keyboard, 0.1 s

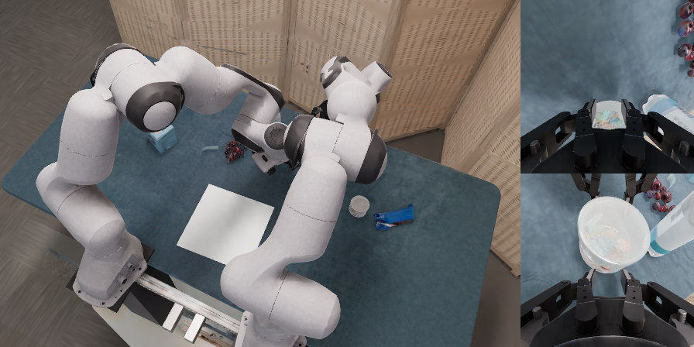R 183 1213 867, -56 82 -15, -61 -28 74, 38. L 83 1212 790, 10 90 41, -61 -27 75, 38. Camera 1249, 0 86 51, 100 0 0

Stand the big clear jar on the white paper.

R> a3 r14 s3 L> a2 r14 s2 q1
